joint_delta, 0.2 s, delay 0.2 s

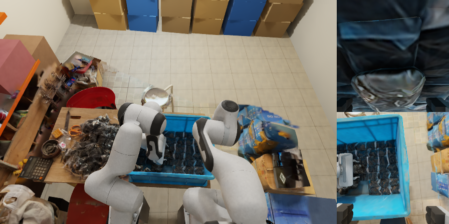R joints -1 -39 -1 -160 1 120 46, 323 -217 479, 0 2 -100, -5 -100 -2, 78. L joints -15 51 -3 -129 -108 142 48, 361 22 51, 1 -64 -76, 100 -2 3, 78. Camera -123 -11 1382, 53 3 -85, 11 -99 3

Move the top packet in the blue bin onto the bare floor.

L435455548512894490392499
